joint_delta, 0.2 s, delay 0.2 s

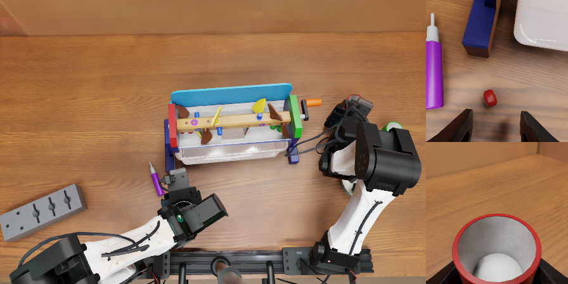R joints -12 125 36 71 18 6, 440 -401 53, 83 -49 -27, -51 -86 0, 51. L joints -60 74 25 -27 -37 -69, 189 120 51, 61 12 -78, 21 -98 1, 37. Camera 29 40 917, 33 -1 -94, -2 -100 1

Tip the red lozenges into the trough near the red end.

R500511500509500500489 L539535471582510547499
